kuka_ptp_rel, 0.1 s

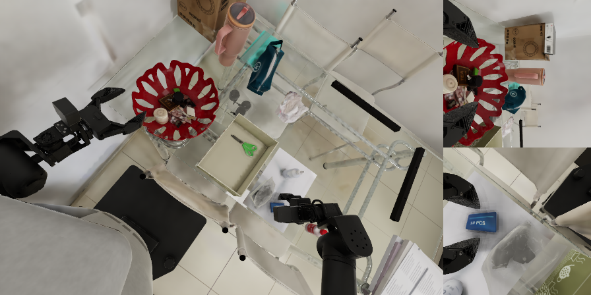R joints -51 -63 68 -73 20 -30 67, 408 -419 26, -5 6 -100, 78 62 0, 53. L joints 47 8 7 -150 11 25 -5, 371 223 208, 95 -15 -28, -15 -99 3, 92. Camera 241 -66 855, 26 -2 -97, 58 -80 17

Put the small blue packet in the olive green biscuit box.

R: PTP_REL {A1 0.06, A2 0.17, A3 0.10, A4 0.35, A5 0.10, A6 -0.15, A7 -0.11}
R: GRIP(52.5)
